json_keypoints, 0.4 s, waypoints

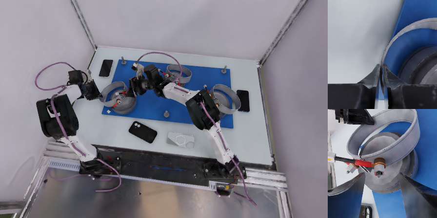R 387 183 114, 19 90 -40, 77 -39 -50, 57. L 396 374 55, 57 -12 -81, 23 -92 30, 5. Camera -149 -25 937, 47 3 -88, 3 -100 -1
{"right": {"points": [364.7, 75.9, 162.5, 357.4, 198.4, 133.6, 417.3, 168.3, 94.7]}, "left": {"points": [327.7, 389.0, 152.8, 399.0, 362.8, 59.1, 393.2, 385.8, 51.6]}}

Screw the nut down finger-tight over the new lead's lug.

{"right": {"points": [364.8, 80.7, 167.8, 356.2, 202.6, 136.3, 419.9, 173.3, 102.3]}, "left": {"points": [328.1, 389.1, 152.9, 398.8, 365.3, 58.4, 394.2, 383.8, 52.4]}}
